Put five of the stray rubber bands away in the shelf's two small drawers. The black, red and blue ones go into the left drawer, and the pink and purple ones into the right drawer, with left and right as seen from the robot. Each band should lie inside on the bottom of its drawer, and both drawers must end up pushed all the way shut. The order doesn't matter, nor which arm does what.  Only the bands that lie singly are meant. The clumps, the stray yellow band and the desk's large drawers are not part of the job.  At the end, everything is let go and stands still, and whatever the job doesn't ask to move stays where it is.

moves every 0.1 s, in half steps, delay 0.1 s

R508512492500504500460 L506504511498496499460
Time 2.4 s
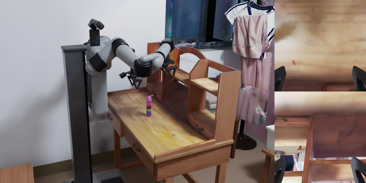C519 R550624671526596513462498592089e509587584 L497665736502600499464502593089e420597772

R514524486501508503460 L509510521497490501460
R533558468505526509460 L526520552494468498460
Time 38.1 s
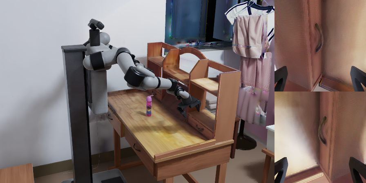C519 R582673634539591516584458535088e499596575 L522672785540590517416543466089e422590772

L495502496
L496502494
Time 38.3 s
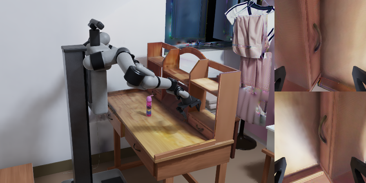C519 R582673634539591516584458535088e499595575 L522673785540590517416543466089e422590772

L496502494
L496502494
hold
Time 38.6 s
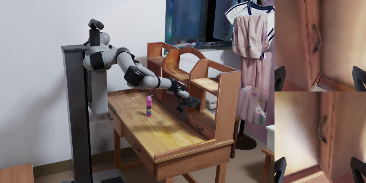C519 R582673634539591516584458535088e499595575 L522673785540590516416543466089e422590772

hold
hold
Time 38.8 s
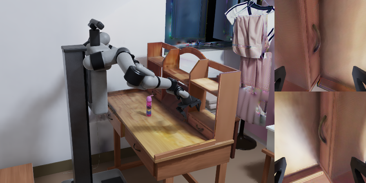C519 R582673634539591516584458535088e499595575 L522673785540590516416543466089e422590772

hold
hold
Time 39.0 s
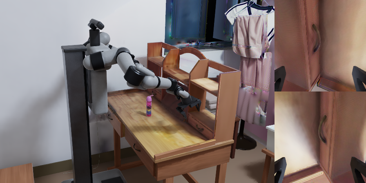C519 R582673634539591516584458535088e499595575 L522673785539590516416543466089e422590772

hold
hold
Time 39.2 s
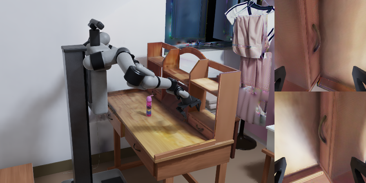C519 R582673634539591516584458535088e499595575 L521673785539590516416543466089e422590772

hold
hold
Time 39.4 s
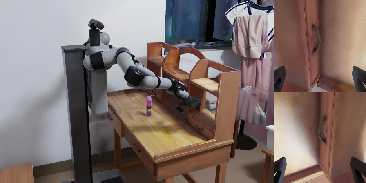C519 R582673634539591516584458535088e499595575 L521673785539590516416543466089e422590772

hold
hold
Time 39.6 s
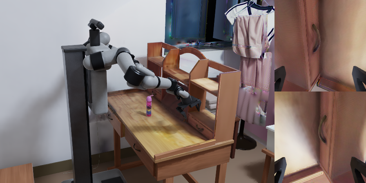C519 R582673634539591516584458535088e499595575 L521673785539590516416543466089e422590772

hold
hold
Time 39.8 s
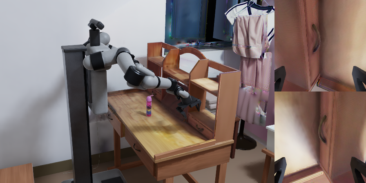C519 R582673634539591516584458535088e499595575 L521673785539590516416543466089e422590772

done
